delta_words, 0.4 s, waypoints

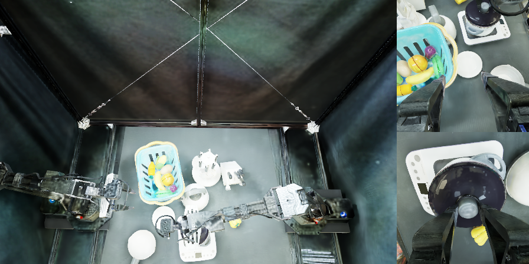R 5 1119 117, 0 100 -1, -1 1 100, 26. L -229 1023 211, 76 65 -4, -5 0 -100, 49. Camera 1249, 2 90 44, 100 -2 0

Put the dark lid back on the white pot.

R right 1 down 2 near 1 tipaway 0 open 20 L right 0 tipaway 0 open 1
